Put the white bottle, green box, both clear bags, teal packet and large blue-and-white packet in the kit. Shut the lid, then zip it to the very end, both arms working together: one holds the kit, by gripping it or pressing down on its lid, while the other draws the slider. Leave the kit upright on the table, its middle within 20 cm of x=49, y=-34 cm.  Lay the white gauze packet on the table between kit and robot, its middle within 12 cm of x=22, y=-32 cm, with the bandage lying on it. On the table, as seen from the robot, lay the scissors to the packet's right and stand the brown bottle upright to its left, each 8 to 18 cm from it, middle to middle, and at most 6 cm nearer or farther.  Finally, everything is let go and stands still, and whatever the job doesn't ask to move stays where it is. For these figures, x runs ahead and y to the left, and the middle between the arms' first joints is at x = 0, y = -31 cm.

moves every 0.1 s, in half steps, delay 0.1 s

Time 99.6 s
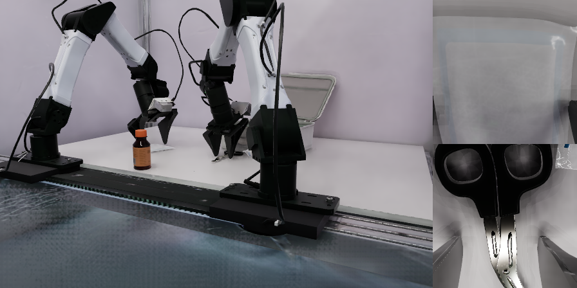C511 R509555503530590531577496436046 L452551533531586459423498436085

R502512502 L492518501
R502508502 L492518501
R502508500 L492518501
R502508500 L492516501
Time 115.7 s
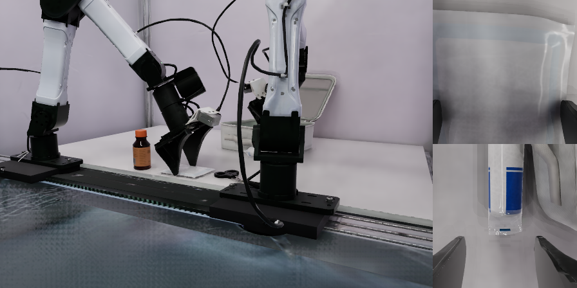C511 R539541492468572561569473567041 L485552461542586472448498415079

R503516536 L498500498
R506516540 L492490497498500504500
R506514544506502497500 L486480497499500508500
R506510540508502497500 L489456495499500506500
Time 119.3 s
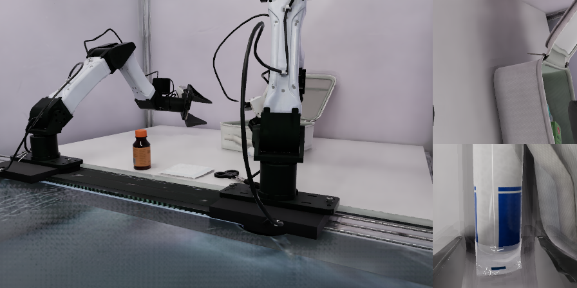C511 R540553497470572562570472566041 L492530597595505530519412456085

L501426512523506486500
L501434510521504488500
L499452506515504493500
L498474500510502495500
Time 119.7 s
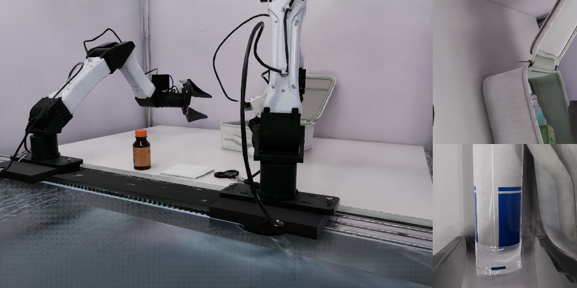C511 R540553497470572562570472566041 L492524598596498529514415450085

L500482498
L502488500
L500492500
L500494500
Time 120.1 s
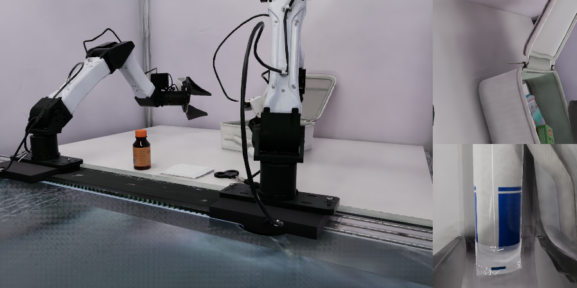C511 R540553497470572562570472566041 L492522598596496527512416447085

L500494500
L500494500
L500494500
L500496500
L500494500
L500496500
L500496500
L500496500
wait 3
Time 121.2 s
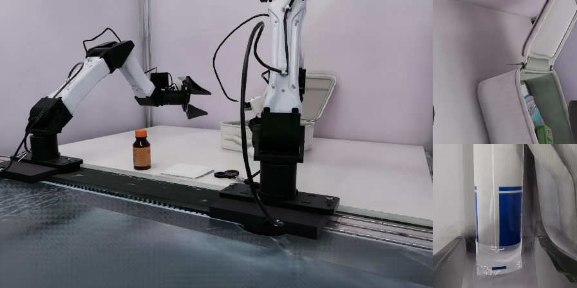C511 R540553497470572562570472566041 L492521598596495527511416446085

L500504500
L500506498
L502506498
R496498504 L502506498
R495498509 L502506498
R493498511 L500504498
R493498513 L500504500
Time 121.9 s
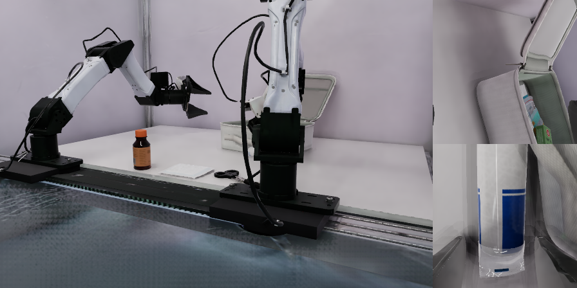C511 R540553497469572562569473567041 L492520598596496527511416446085

R497494512
R501494510
R505494510
R505494510
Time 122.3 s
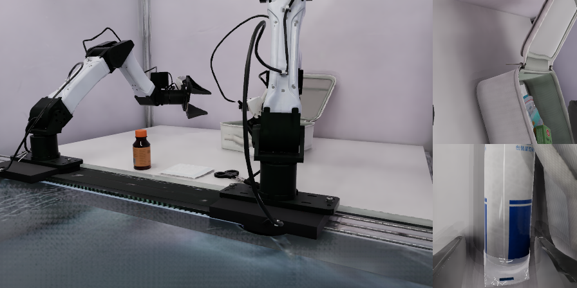C511 R538553498468573561568473568041 L492520598596496527512416447085

R505494510
R505494508
R505494506
R504496504
R502498504
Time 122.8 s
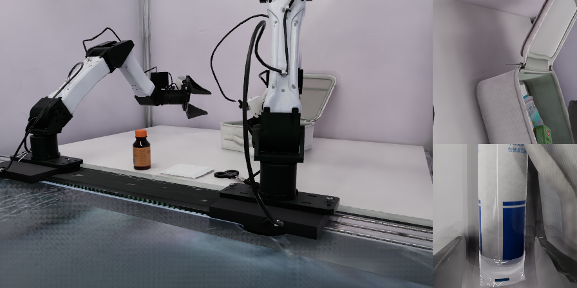C511 R539553498469573562570473567041 L492520598596496527512416447085

R502498504
R500498502
R500498502500500500460
R500498502500500500460
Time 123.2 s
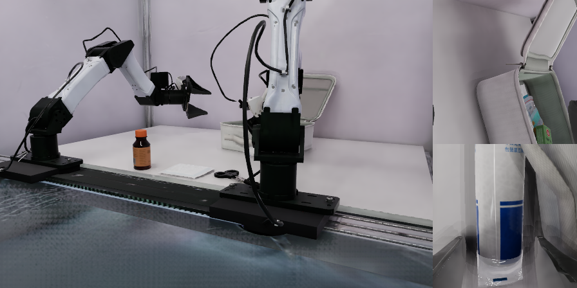C511 R539553499470573562570473566035 L492520598596496527512416447085

R500498502500500500472
R500500500500500500480
R500502498500500500480
R500502498500500500480
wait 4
R497498492
R497496488
R494492478
R493488469
R490480457
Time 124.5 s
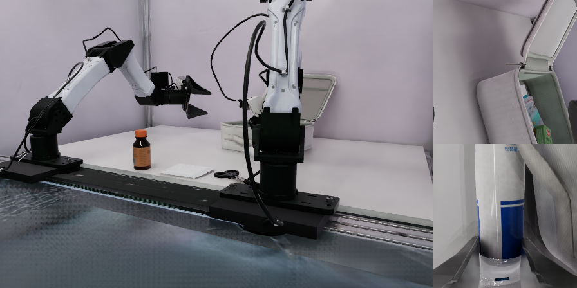C511 R539553499470572562570472566021 L492520598596496527512416447085

R488472455
R486468459
R486472463
R489486469
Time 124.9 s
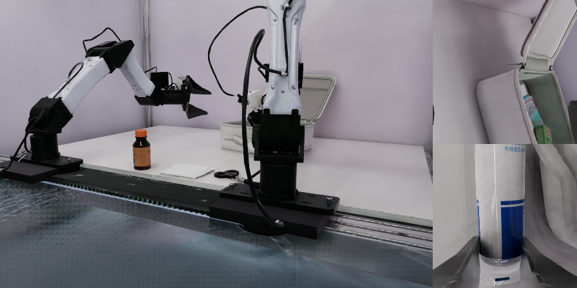C511 R538548495470571564569470566021 L492520598596496527512416447085

R493498471492500501490
R495506472492500501490
R496506476494500501490
R496504480
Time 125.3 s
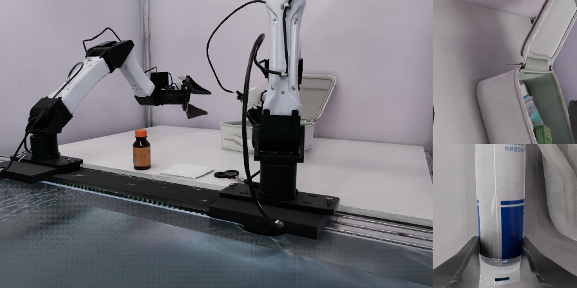C511 R537546494470572563569471566021 L492520598596496527512416447085

R496504480
R496502484
R497498490
R498498496
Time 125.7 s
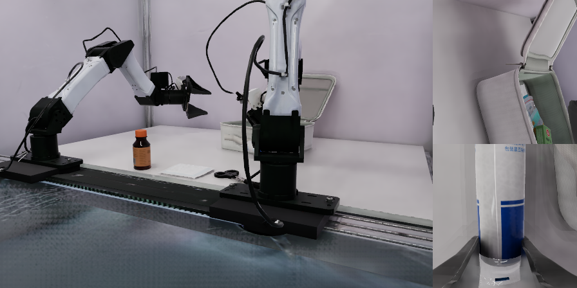C511 R537547492470572562570472566021 L492520598596496527512416447085

hold
hold
hold
hold
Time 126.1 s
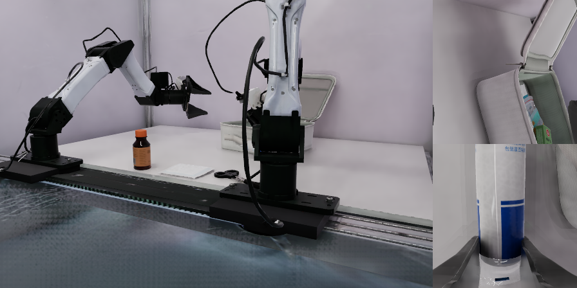C511 R536547491470572562569472566021 L492520598596496527512416447085

hold
R494494497
R487490493498502500490
R460482482498500500490
R435476474500498498490
R401474453502492498490
R382474439504490498490
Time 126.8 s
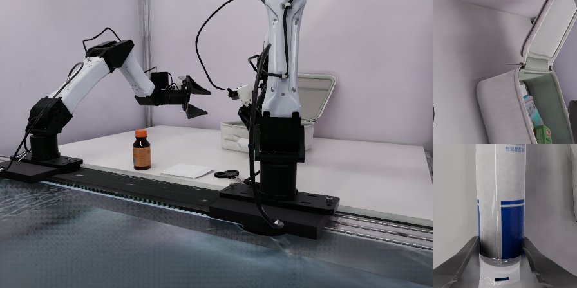C511 R529544489469572561567471568021 L492520598596496527512416447085

R374482424502488500490
R374490418502488502490
R392504416498488502490
R406516417496488502490
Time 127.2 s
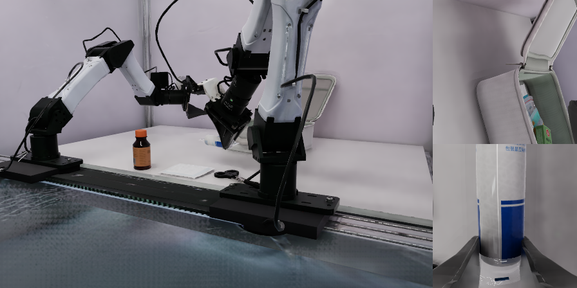C511 R506540476460571559557469576021 L492520598596496527512416447085

R431522430494492501490
R446524441494494501490
R462522459498496500490
R471522473500498502490
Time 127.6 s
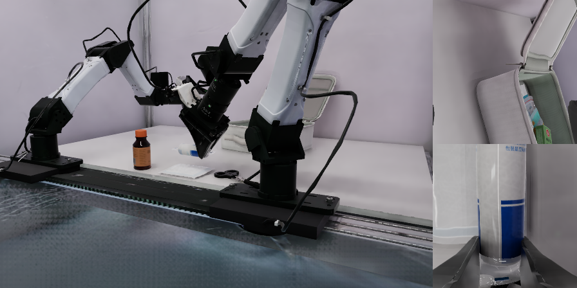C511 R493544463454573551548472583021 L492520598596496527512416447085

R483522492
R489522507506504503490
R495520515506504503490
R497522514
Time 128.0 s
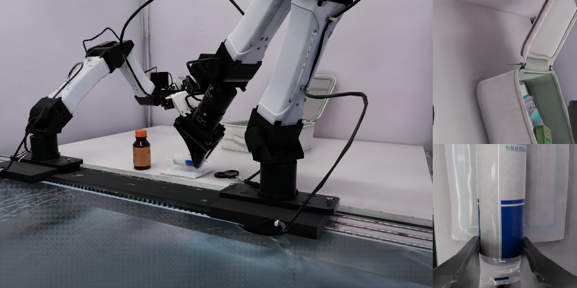C511 R491548459454574549547473584021 L492520598596496527512416447085

R495514515
R494504517
R494498517
R495498515
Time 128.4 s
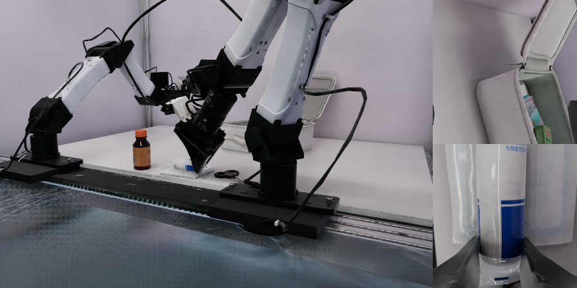C511 R491550458454573550547473584021 L492520598596496527512416447085

R495500513
R497500512
R497500510
R499500508
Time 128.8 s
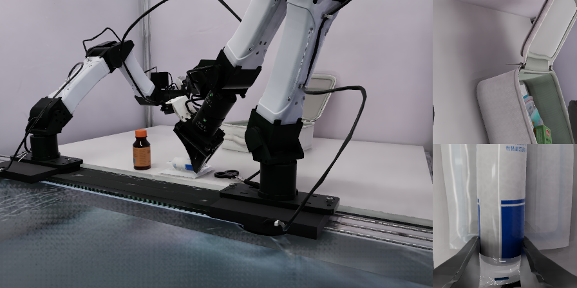C511 R491550459453573551547472584021 L492520598596496527512416447085

R501500506
hold
hold
hold
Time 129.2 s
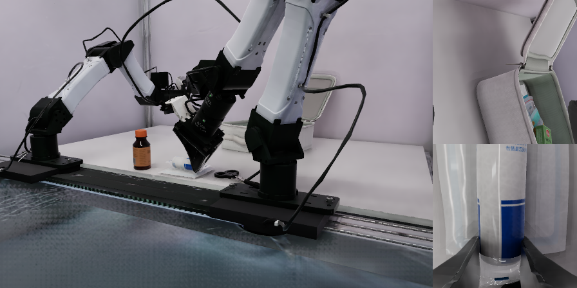C511 R490550460453572551548472583021 L492520598596496527512416447085

hold
R500500498498500498530
R500500498498500498530
R500500498498500498527
hold
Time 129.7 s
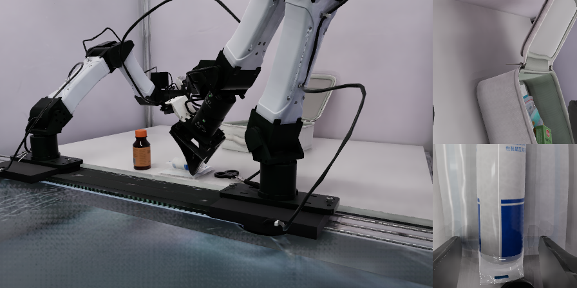C511 R490550460453572552548472583048 L492521598596496527512416447085

hold
hold
hold
hold
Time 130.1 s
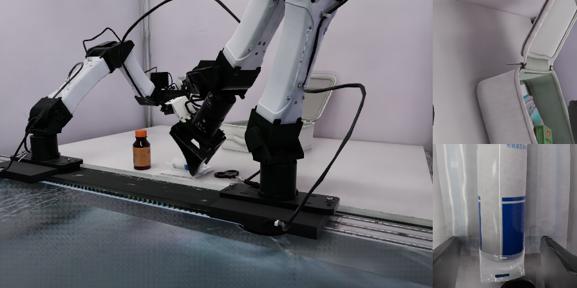C511 R491551460454573551548472583049 L492521598596496527512416447085

R498496502
R502488500498500498500
R505480493496500496500
R502458496
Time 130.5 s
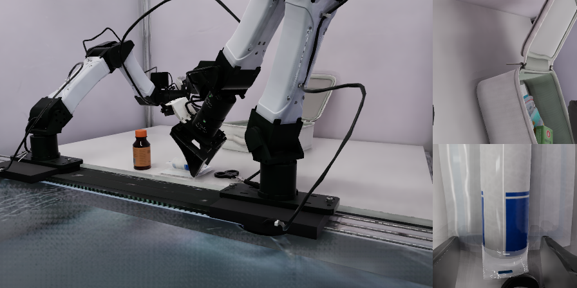C511 R491551459455574550548473584049 L492521598596496527512416447085

R500440498500498500500
R504428520501500506500
R510430539499502510500
R533436573493506513500
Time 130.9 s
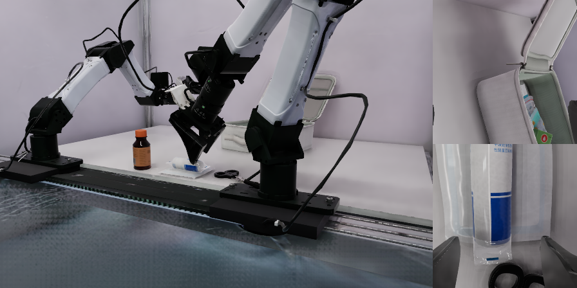C511 R491542461455574551549473583049 L492521598596496527512416447085

R547442598490508517500
R559448617490504521500
R562450621493500527500
R564450621499492532500
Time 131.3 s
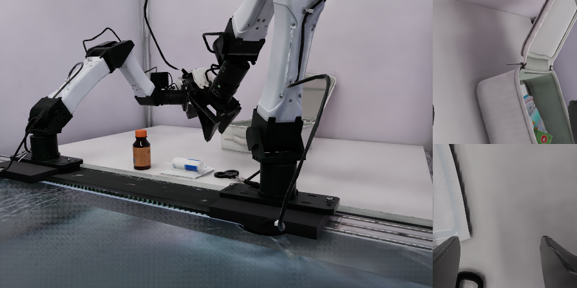C511 R502533479457572554562480576049 L492521598596496527512416447085

R564446621505488536500
R565450618512482539500
R565452614516478543500
R560474603514478543500
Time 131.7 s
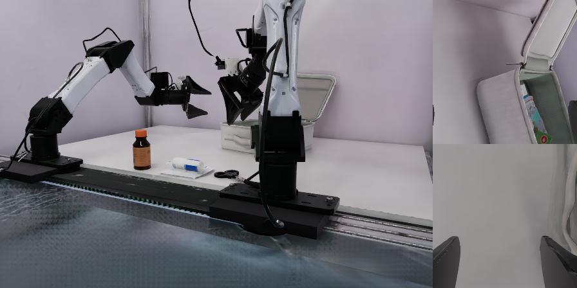C511 R517527501450565558568488572049 L492521598596496527512416447085

R555494589510478543500
R536516563507480535500
R522528542507484527500
R499530514506486520500
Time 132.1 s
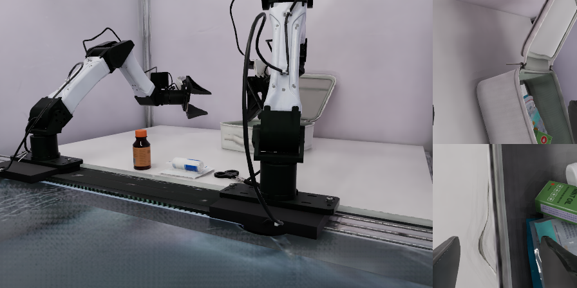C511 R530530517440554558568498573049 L492521598596496527512416447085

R489526507509486513500
R484520505513488509500
R484524502511488507500
R484530496507490507500
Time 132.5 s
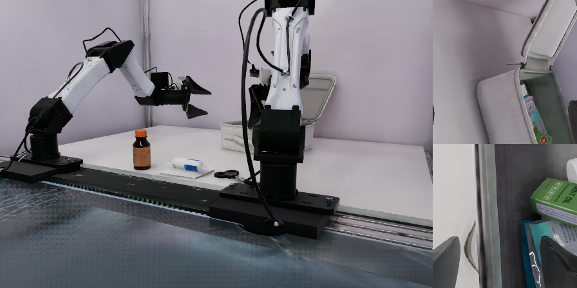C511 R531535519436552557567501574049 L492521598596496527512416447085

R483534490503490508500
R483526488503490508500
R483516488505490508500
R485508489505490508500
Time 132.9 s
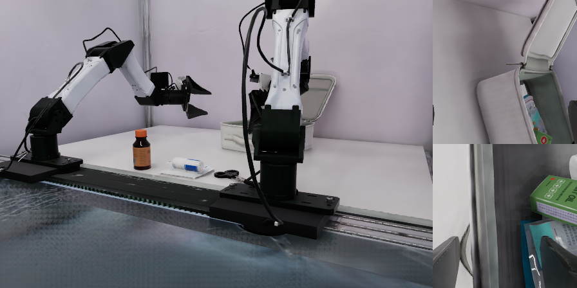C511 R531538519436552557567501574049 L492521598596496527512416447085

R485506489505490506500
R485506489503492506500
R485506487503492506500
R487506489503492506500
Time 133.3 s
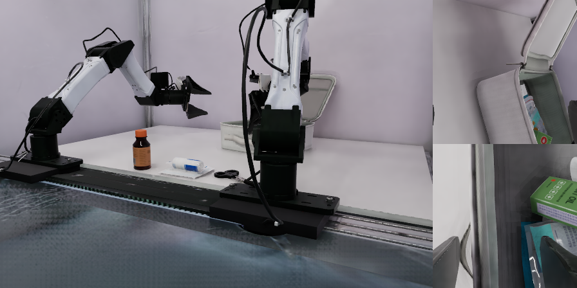C511 R531538519435551557566500575049 L492521598596496527512416447085

R489502493503494506500
R494498499
hold
hold
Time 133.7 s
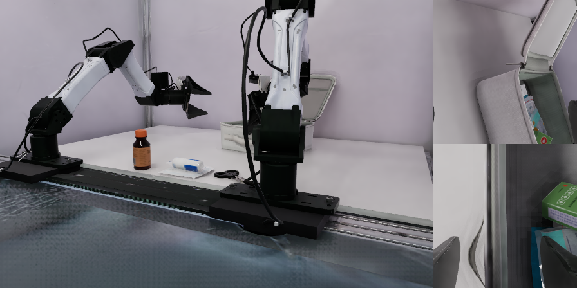C511 R529539518432548555564501577049 L492521598596496527512416447085

hold
hold
hold
hold
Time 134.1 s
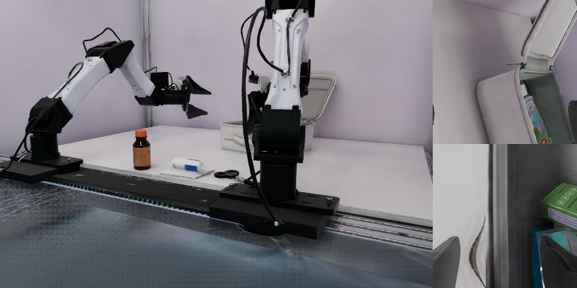C511 R529539518432548555563501577049 L492521598596496527512416447085

hold
hold
R502502500498502498460
R504502500498502498460
R504502500498502498462
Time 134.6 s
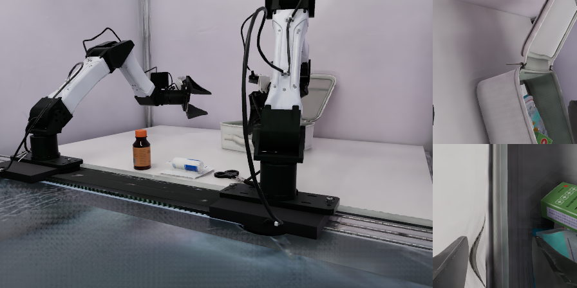C511 R529539518432548555563501577025 L492521598596496527512416447085

R504502502498502498488
R504502502500502498492
R504502502500502498492
R490502497498494498492
R475504492498486498492
R451504497498472498492
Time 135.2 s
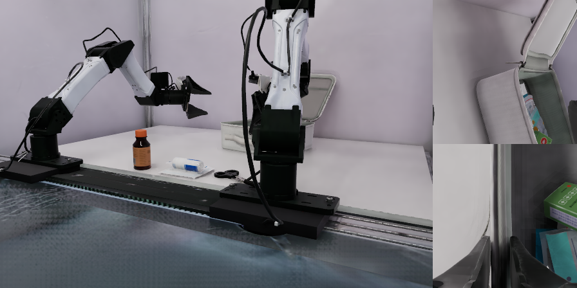C511 R529539518432548555563501577008 L492521598596496527512416447085

R432504498496462500492
R416502500496456500492
R403502495496454504492
R410502486495458507492
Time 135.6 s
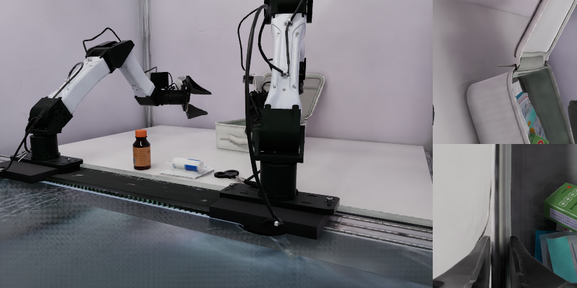C511 R524539521427550548554498584008 L492521598596496527512416447085

R420502482493464509492
R436500480493472509492
R444500481493476509493
R452500482493482509493
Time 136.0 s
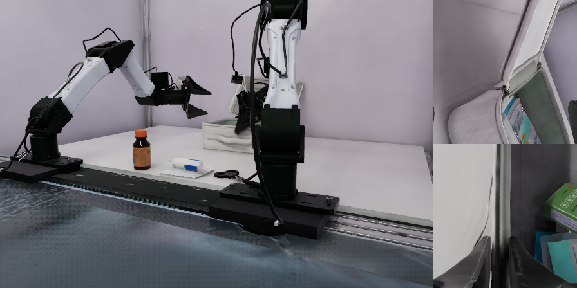C511 R517539522422550539542496591008 L492521598596496527512416447085

R458500482493486509493
R462500482491488509493
R464498481491488509493
R464498481491488509493
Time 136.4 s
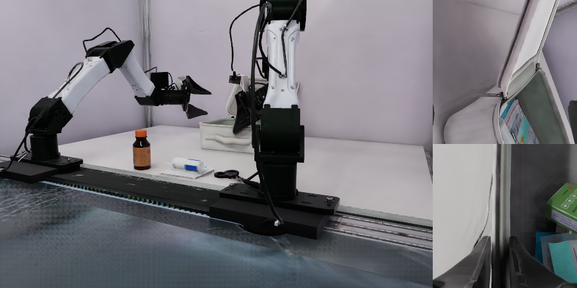C511 R516539523421550537540496592008 L492521598596496527512416447085

R464500481491490509493
R468500481491492509493
R474500482493494509493
R485500485493498507493
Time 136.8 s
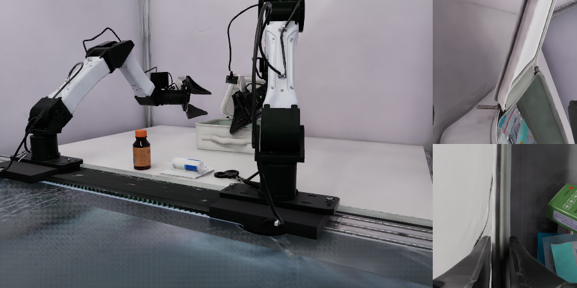C511 R512539522420549533536496593008 L492521598596496527512416447085

R495500488493500507493
R499500490492502505493
R499500490492502505493
R499500492492502505493
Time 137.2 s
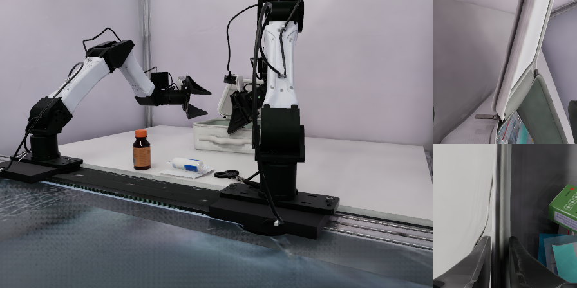C511 R511539522419549532535496594008 L492521598596496527512416447085

R499500492492502505493
R501500492492502503493
R501502494494502503493
R504502496494502501493
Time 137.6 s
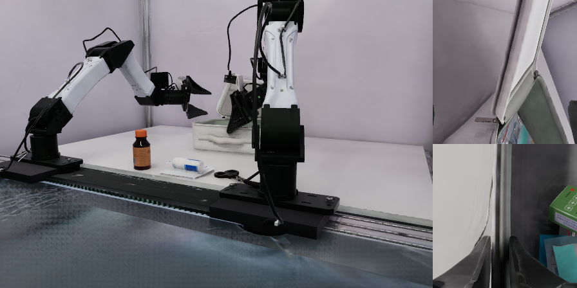C511 R511538521418548531534497594008 L492521598596496527512416447085

R504504496494502501493
R504504496494504501493
R504506496
R504506496
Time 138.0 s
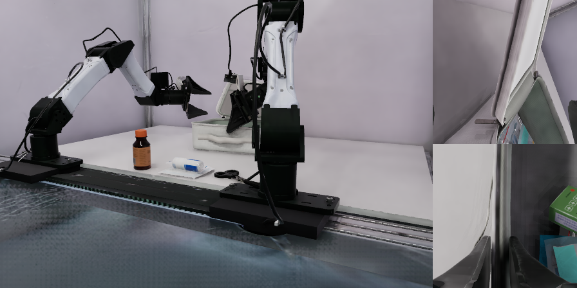C511 R510538521417547531534498594008 L492521598596496527512416447085

R504506498 L510502501498498502500
R504506498 L520504504
R504506498 L541504506
R504506498 L557508509
R504506496 L573512503
R504506496 L580516498494500505500
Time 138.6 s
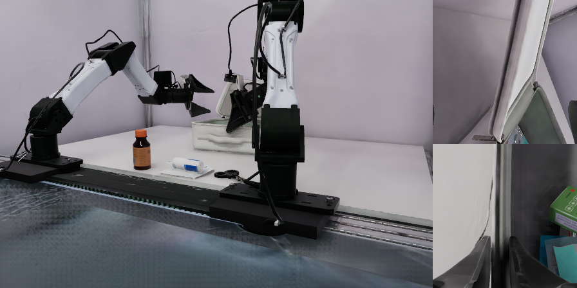C511 R510538521417547531535499594008 L497519600596495528512417446085

R504506496 L570514501494498505500
R504506496 L559512506494496503500
R502506496 L545512508494496503500
R502506496 L537512509496496502500
